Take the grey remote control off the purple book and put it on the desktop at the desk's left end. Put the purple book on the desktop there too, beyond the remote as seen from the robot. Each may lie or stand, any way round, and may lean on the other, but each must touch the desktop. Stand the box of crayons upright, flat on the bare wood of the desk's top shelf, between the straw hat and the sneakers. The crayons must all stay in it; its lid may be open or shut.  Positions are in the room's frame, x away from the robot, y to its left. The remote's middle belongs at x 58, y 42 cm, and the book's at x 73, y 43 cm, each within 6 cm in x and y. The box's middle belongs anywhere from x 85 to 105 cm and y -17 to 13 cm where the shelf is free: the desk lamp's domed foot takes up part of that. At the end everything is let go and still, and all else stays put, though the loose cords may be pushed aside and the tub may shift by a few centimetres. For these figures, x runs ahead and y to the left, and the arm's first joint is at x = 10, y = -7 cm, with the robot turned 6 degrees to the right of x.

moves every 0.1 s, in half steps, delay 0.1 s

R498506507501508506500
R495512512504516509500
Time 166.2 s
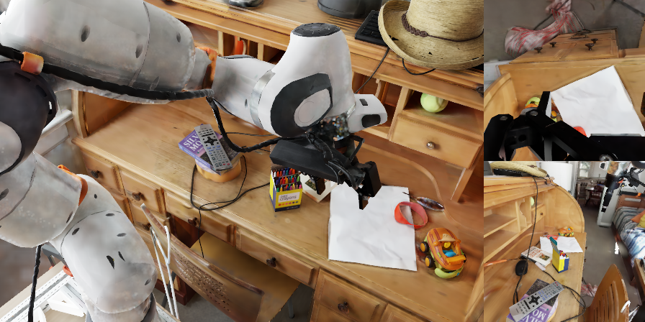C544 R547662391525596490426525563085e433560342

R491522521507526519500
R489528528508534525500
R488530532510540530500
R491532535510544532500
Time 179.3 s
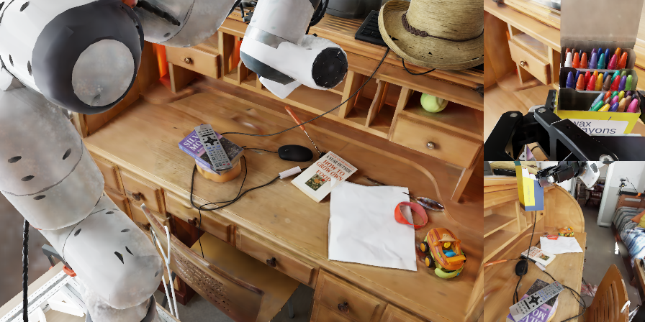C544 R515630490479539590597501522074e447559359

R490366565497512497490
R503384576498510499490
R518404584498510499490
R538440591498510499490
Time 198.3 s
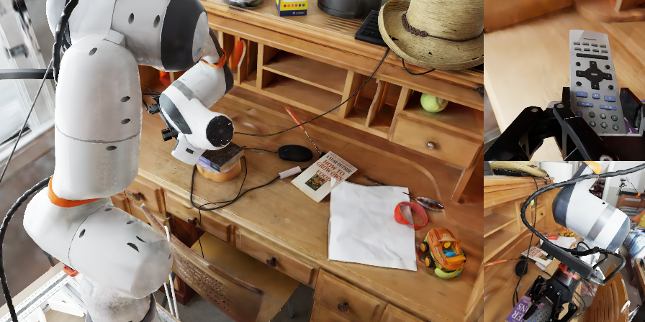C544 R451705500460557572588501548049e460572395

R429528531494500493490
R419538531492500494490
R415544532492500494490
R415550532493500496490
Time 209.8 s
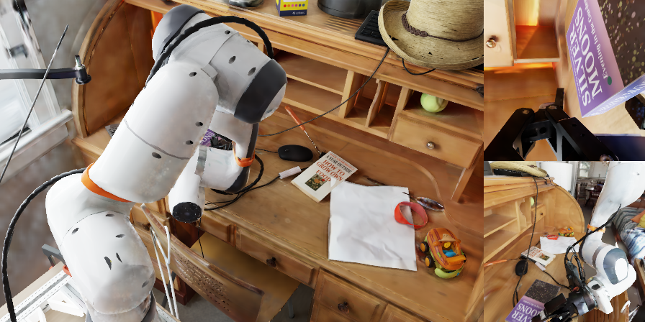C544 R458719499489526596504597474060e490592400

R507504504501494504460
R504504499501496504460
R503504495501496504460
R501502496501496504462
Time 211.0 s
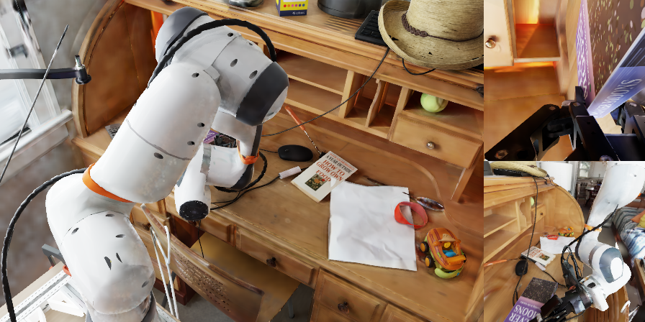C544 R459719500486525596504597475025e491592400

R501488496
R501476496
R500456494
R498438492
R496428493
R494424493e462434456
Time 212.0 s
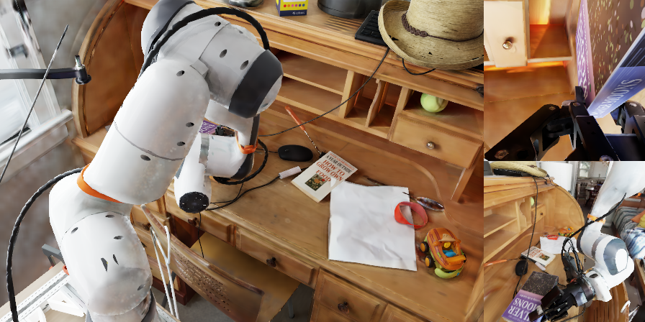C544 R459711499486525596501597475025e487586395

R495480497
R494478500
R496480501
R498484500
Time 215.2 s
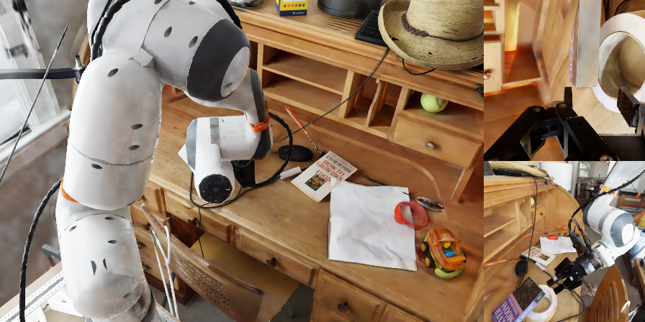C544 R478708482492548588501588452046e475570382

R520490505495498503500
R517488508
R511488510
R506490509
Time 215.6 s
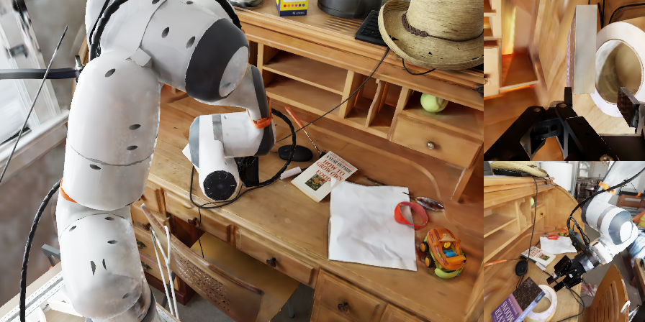C544 R480708481492550586501587450046e475570381

R504490507
R502490508
R502490508
R504492507
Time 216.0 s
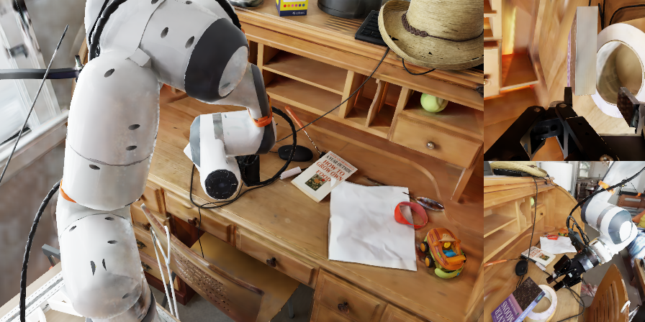C544 R481708481491550586501587450046e474570381

R501494506
R500498502
R498500500
hold
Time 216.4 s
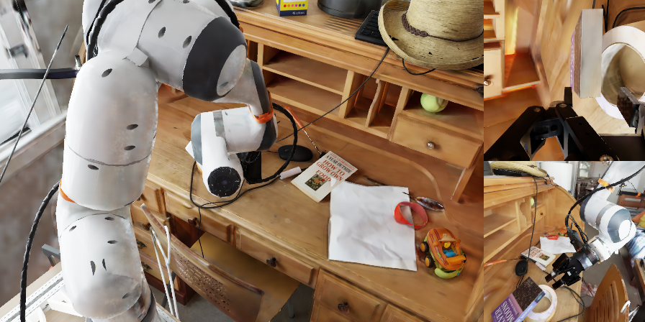C544 R482707482491550586500587450046e474570381

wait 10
R500506506
R498510515
R496516526498502500500
R499522535
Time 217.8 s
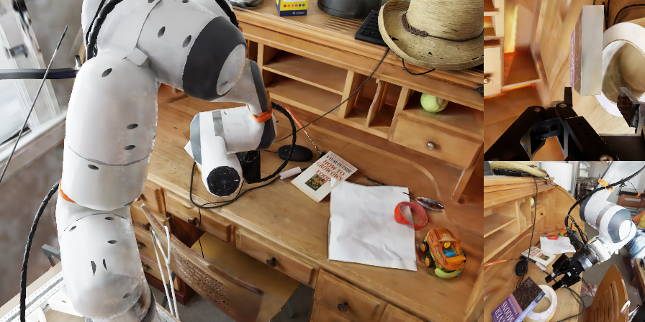C544 R480707483490550586501587450046e474570381

R501528543
R503532545
R507536544
R509538543
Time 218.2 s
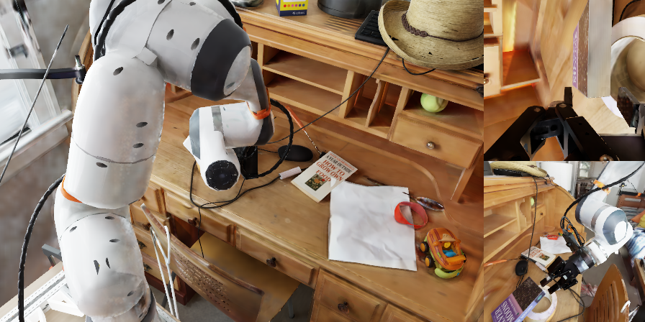C544 R479707487489550586500586449046e475571383

R509538541
R509538541
R508534537
R508532533
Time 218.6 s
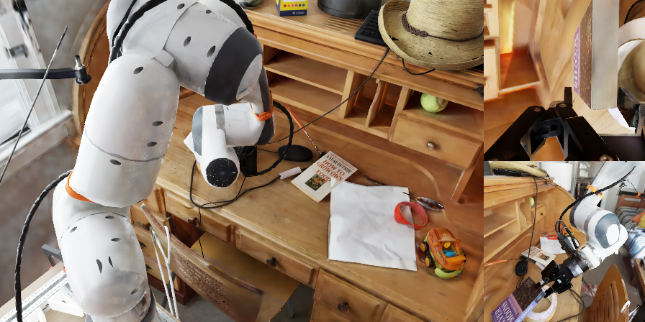C544 R478711492489550586500586450046e480575387

R510526524500504498460
R510522516500504498460
R511520510500504498460
R510516508500504498467
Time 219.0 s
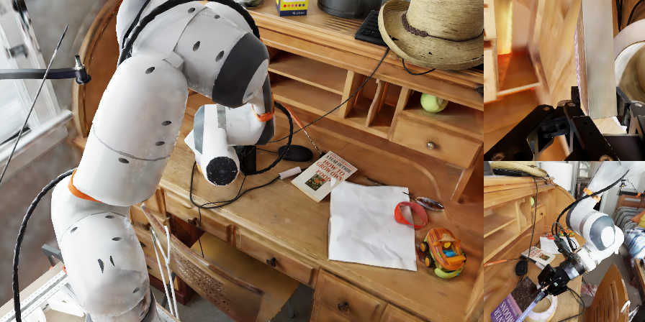C544 R478712495489550586499586450033e482578389

R512514507501504496475
R510512506500502498475
R507512504500502498475
R505510503
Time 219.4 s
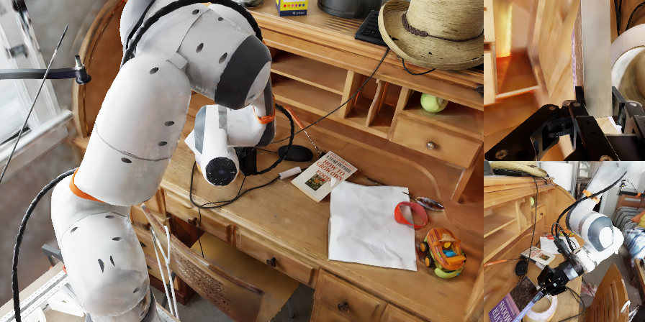C544 R479713495490550586500586450026e483579390

R502508500
R500508498
R497506497
R497506497
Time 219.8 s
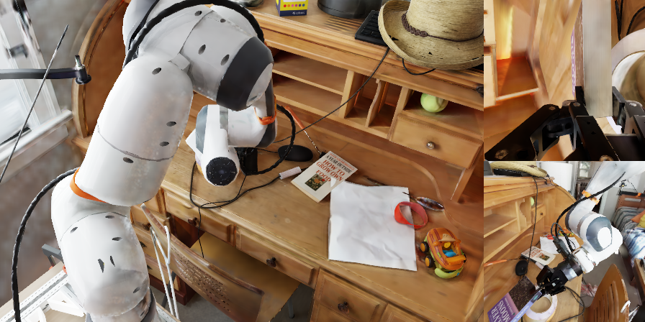C544 R480713496491550586500587450026e483579390

R497506497
R497502497
R497498497
R497486497
R497474497
R497458497
R497440497
R497430495
R499422494
R500430494
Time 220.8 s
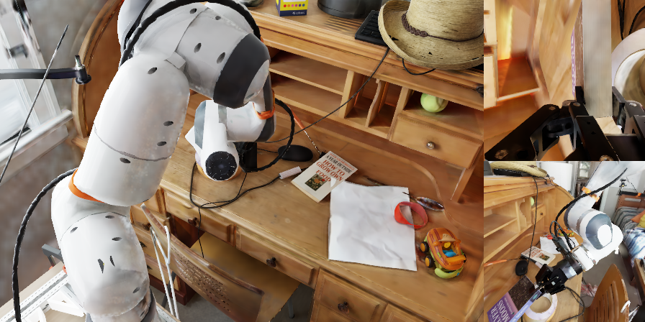C544 R480711497491552585499586448026e481578389

R499442490
R497456486
R494464485
R494466485
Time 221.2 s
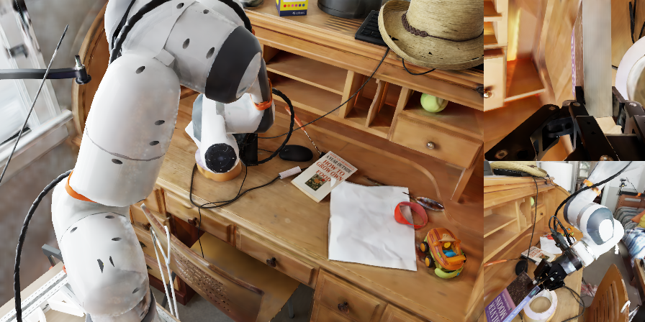C544 R480707497492552585499585448026e479575388

R495466487
R498466490
R501470496
R502476500
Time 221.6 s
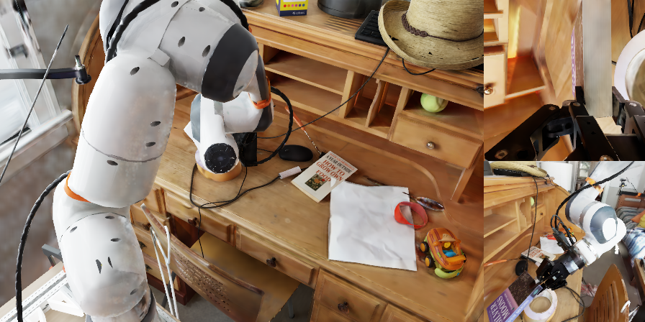C544 R479705496491552585499585448026e477574386

R500484502
R499492504
R499500504
R501504506
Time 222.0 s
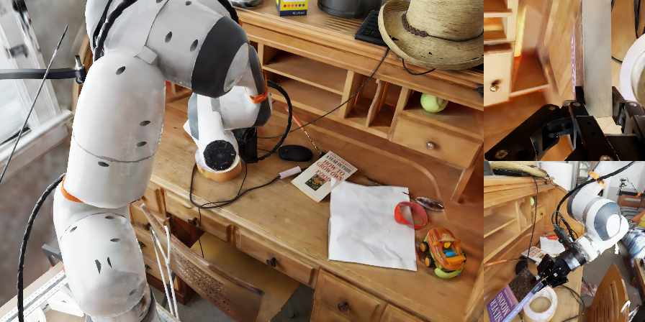C544 R479702495491551585500586449025e474571385

R501506504
R503506503
R503506503
R503506503
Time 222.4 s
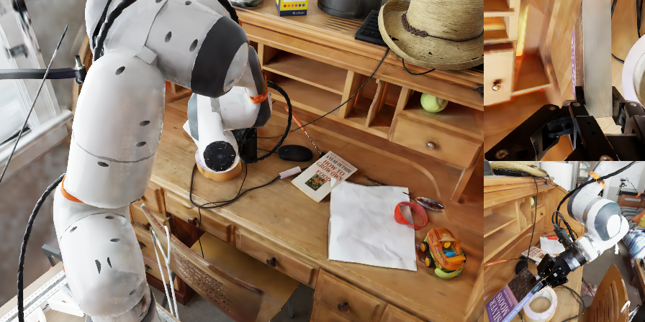C544 R479702495491550586500586449025e474571385

R503506503
R501506504
R503506503
R503504503
R503502505
R501500506
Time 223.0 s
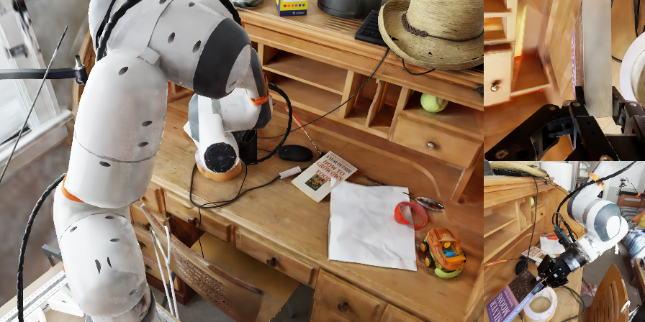C544 R479703495491550586499586449025e475572385

R501498504
hold
hold
hold
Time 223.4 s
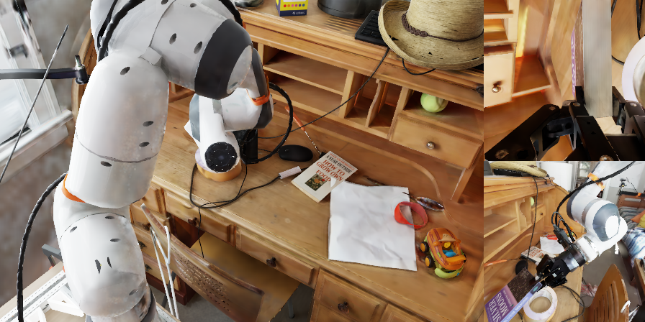C544 R480703496491550586499586450025e475572385

hold
R487502507500496500490
R475502515500492498490
R458502529501484498490
R442502540501480496490
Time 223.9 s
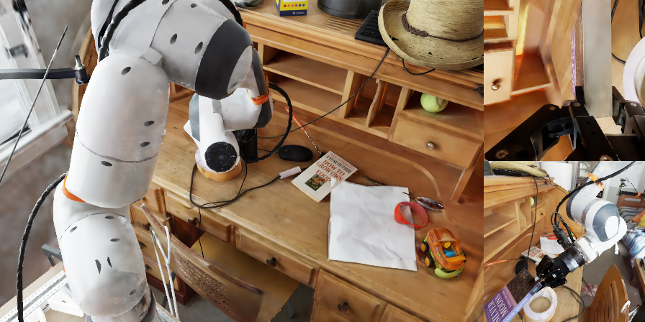C544 R478703497490550586501587450025e476573386

R429504551501476496490
R422506557499472494490
R437508545497478495490
R438508549497478495490
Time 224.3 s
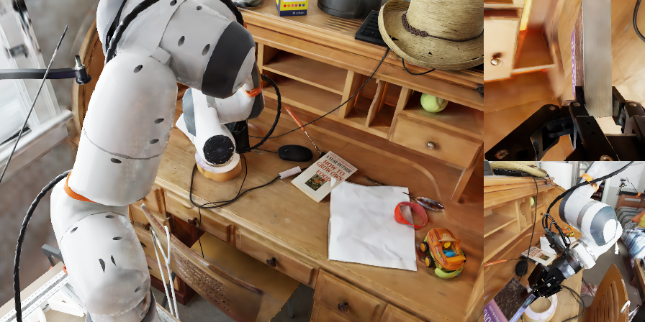C544 R469702503480548585509588453025e477575389

R434508550496476493490
R443510544497480495490
R436510549497478495490
R433512552498476492490
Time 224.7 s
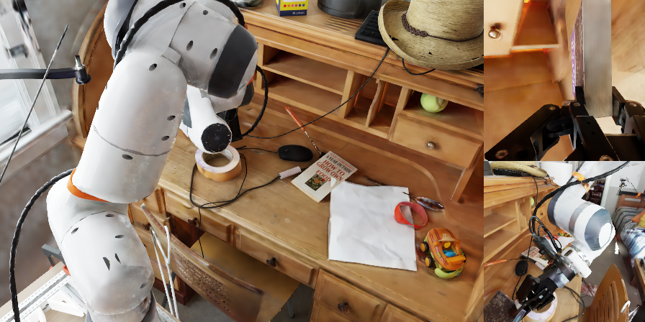C544 R459703510472549583517587455025e477578394

R442512546499480494490
R438512549499480494490
R432514550498478492490
R443514544496482493490
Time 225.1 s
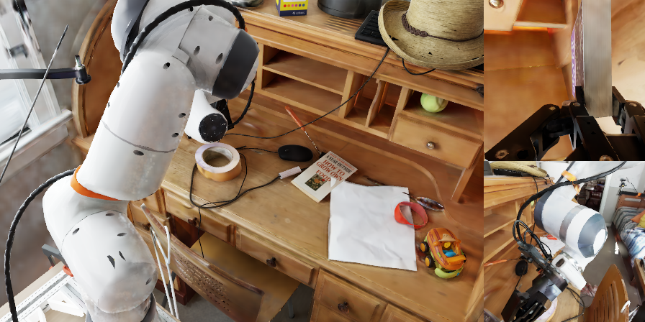C544 R451703516465549580524587458025e478582398

R436514549496482493490
R433516552498480492490
R442514548497484495490
R439518551497484495490
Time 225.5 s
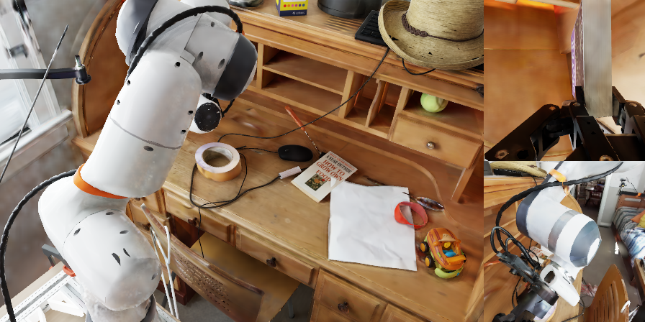C544 R442704523458550576533586462025e478586404

R437518551497484495490
R446516545497486497490
R449520542495488497490
R456522538495490497490
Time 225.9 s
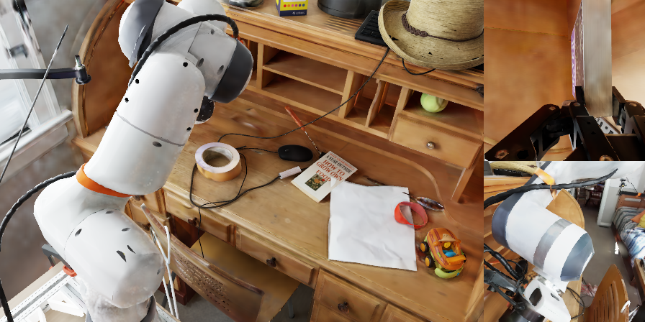C544 R431706530451550571541585468025e476592411

R463522534495492497490
R474518525496496499490
R479518522
R482518519494500500490
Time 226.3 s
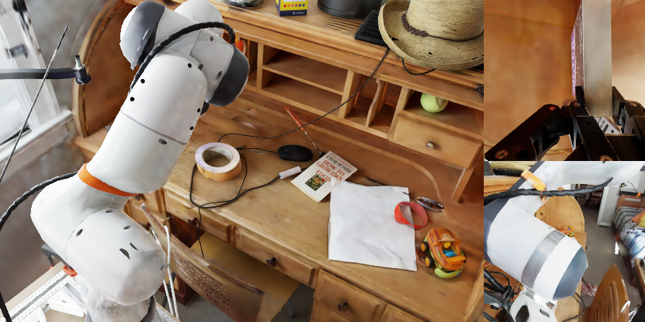C544 R425708535448551569544585471025e475597415

R486518516494498500490
R485518514
R488514511
R490518509496502499490
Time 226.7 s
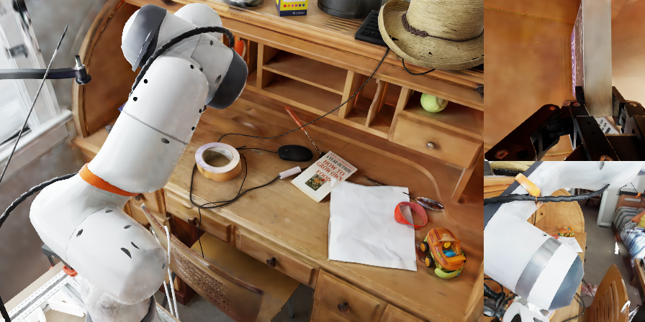C544 R423710537447551567546585472025e475599417

R493520506
R495522505
R499518504
R501514504
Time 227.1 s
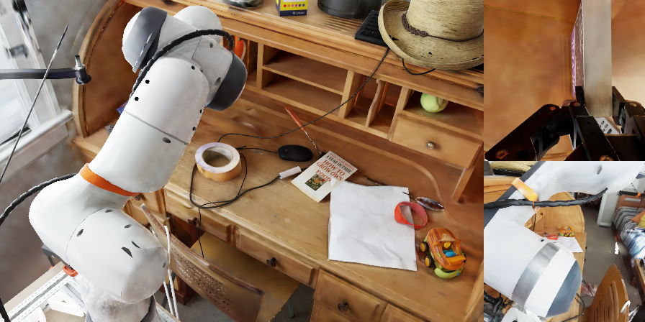C544 R422711538446551567545585472025e474601418

R500512502
R502510501
R502508500
R500506500
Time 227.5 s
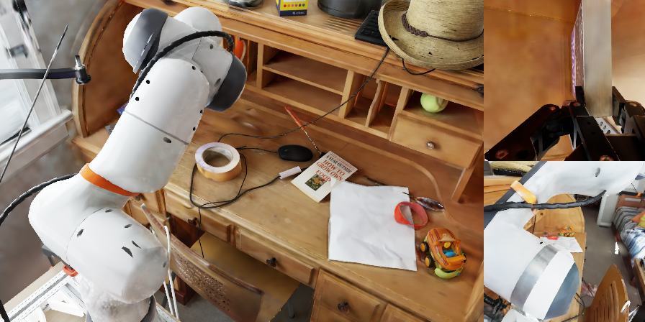C544 R422712538447552567545584471025e474602419

R500504500
hold
hold
hold
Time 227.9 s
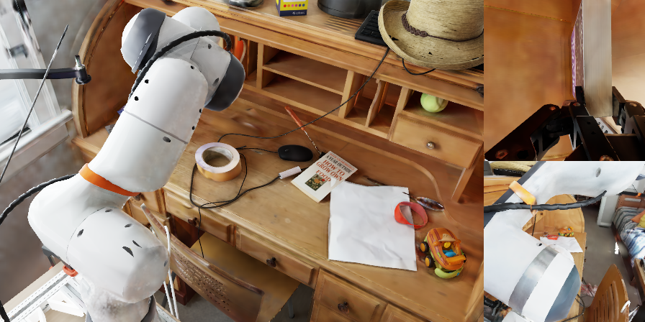C544 R422713538447553567546584471025e474602419

hold
hold
hold
hold
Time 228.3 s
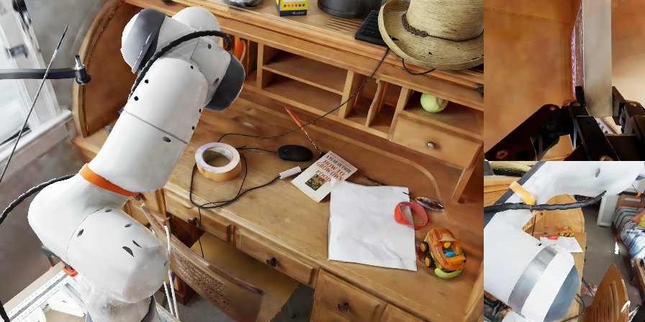C544 R422713538448553567546584470025e474602419

R501506498500498500514
R505512497500498500506
R509522494500498500511
R512530491
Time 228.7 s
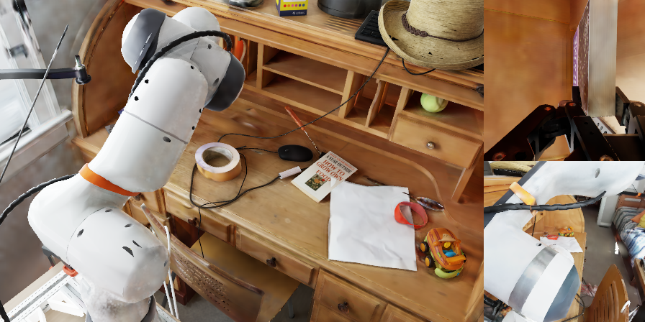C544 R422713538448553567546584470032e474602419

R513538488500498502508
R513540488
R513540488502496501508
R514540490505496503505
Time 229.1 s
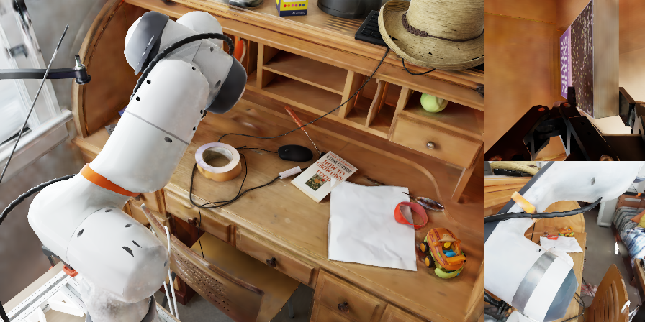C544 R425718536449555566546583468040e475604420

R514536490505496503508
R516532490505496503505
R519522487505496503500
R521514484505496503500
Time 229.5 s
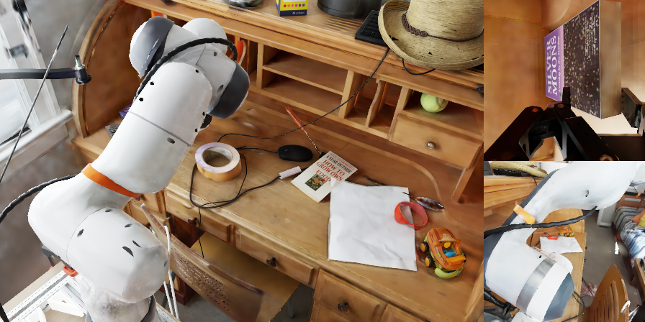C544 R428724535449555566546582467049e476607420

R526502481507496502500
R526492475507494502500
R528472466505494503511
R526452458505494503511
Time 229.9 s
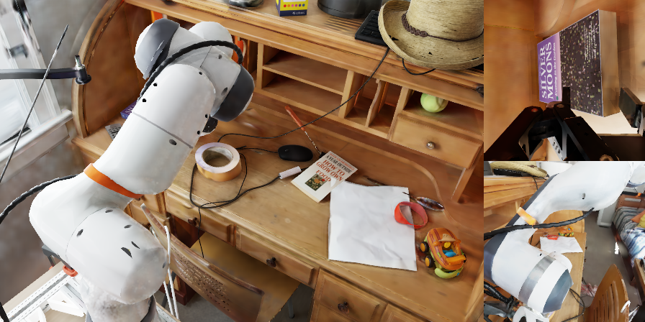C544 R432725534450554567545583467050e478607419

R524426448502492501524
R520404441502492501515
R514400441500492502523
R509406438499492502514
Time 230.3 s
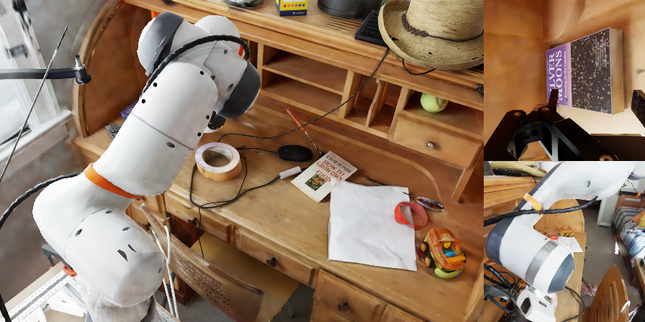C544 R438717532450553569545584469074e481601415

R500436444499492502507
R493464450499492502500
R489486457499492502500
R487496464497492503500
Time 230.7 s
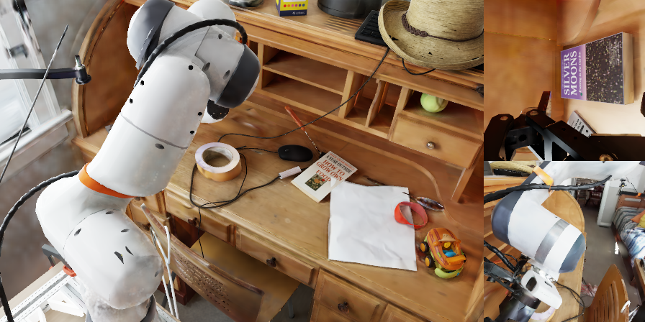C544 R440708529450553569546583469084e479593409

R488496470499492504500
R491494473499494504500
R495492479
R498492486
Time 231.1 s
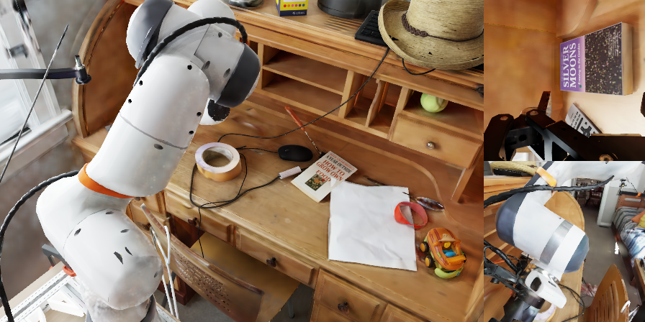C544 R439708527448553567545584470084e480592408

R498492492
R498494499
R496496501
hold
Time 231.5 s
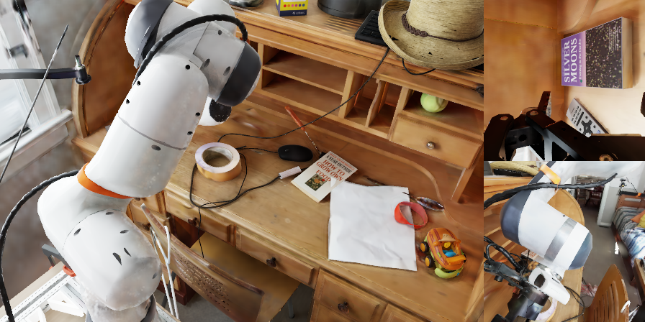C544 R439707525447552567545584470084e480590407

R501502504
R501504504
R501504504
R501504504
R501504504
R501504504
R501504504
R501504504
R501504504
R501504504
R501504504
R501504504
R501504504
R501502504
R501502504
hold
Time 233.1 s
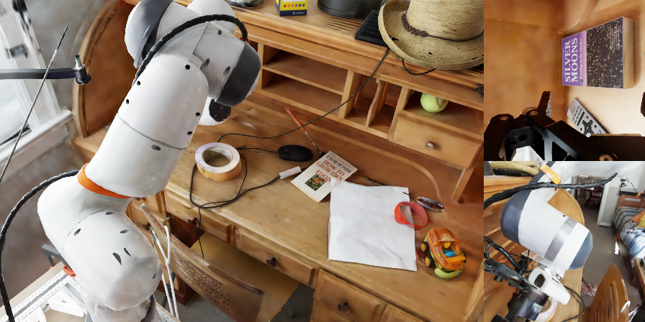C544 R439707525447552567545584470084e480590407

hold
hold
hold
hold
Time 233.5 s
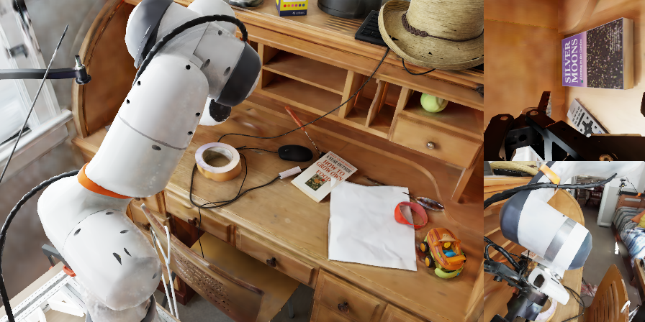C544 R439707525447552567545584470084e480591407

done
